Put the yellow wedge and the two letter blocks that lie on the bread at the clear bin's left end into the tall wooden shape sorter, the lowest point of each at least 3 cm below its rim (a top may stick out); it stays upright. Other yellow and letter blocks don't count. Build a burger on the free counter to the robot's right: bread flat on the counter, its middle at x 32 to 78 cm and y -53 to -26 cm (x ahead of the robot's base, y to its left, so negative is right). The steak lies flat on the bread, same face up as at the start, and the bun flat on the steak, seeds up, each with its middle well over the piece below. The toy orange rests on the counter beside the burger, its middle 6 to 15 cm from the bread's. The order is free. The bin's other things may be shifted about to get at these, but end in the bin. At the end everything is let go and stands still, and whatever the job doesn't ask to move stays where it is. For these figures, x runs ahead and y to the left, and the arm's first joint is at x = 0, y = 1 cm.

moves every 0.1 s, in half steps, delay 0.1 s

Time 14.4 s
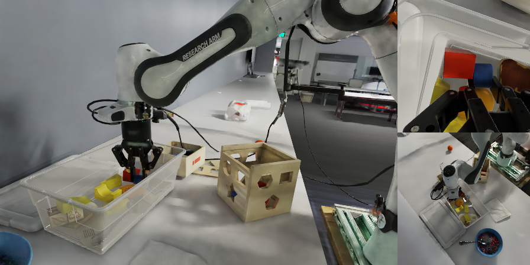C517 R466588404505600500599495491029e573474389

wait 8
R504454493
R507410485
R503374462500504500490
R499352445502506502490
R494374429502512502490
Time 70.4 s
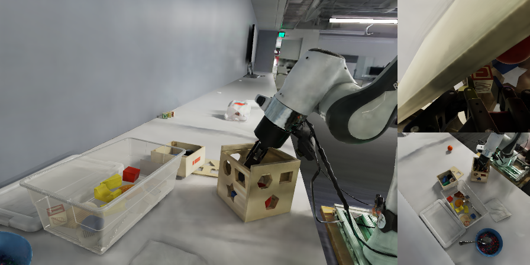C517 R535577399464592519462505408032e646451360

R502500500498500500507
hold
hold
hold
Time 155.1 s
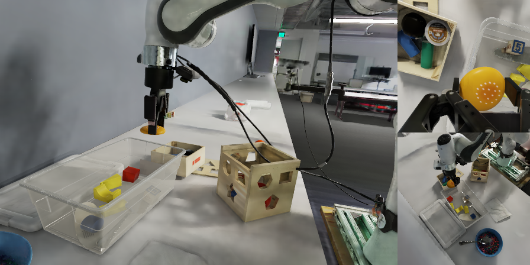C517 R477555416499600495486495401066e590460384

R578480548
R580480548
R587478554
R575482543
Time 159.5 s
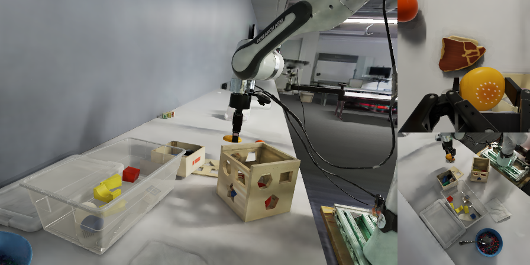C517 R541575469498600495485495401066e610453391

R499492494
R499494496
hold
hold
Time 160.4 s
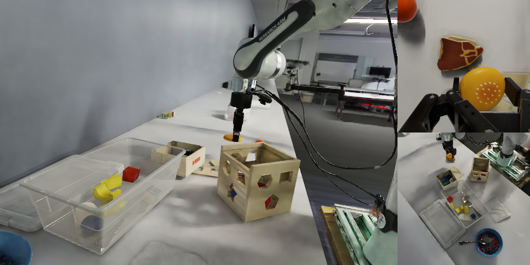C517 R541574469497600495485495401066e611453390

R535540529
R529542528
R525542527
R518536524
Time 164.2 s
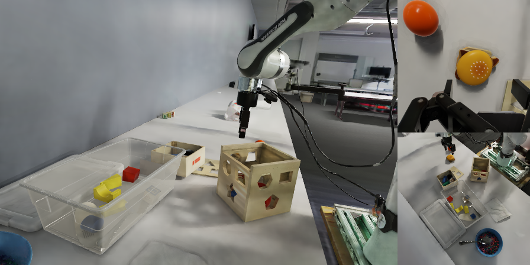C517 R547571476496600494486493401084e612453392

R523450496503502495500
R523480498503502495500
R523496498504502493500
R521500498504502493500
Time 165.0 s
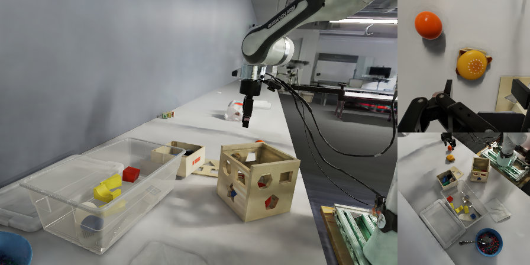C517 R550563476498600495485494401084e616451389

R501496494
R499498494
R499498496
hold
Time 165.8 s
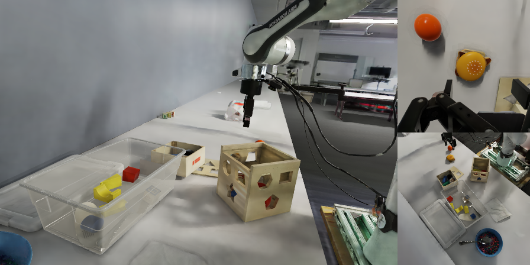C517 R550563475498600495484494401084e617451388

hold
hold
hold
hold
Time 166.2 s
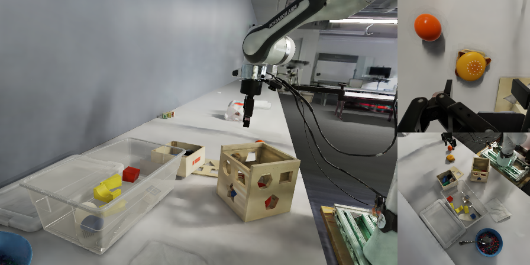C517 R550563475498600495484494401084e617451388

hold
hold
hold
hold
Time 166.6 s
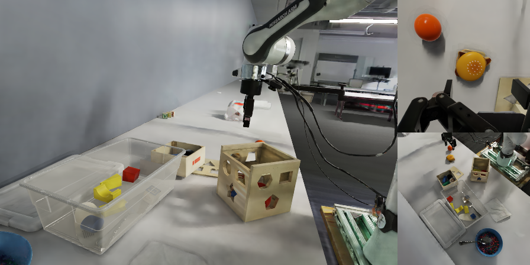C517 R550563475498600495484494401084e617451388

done
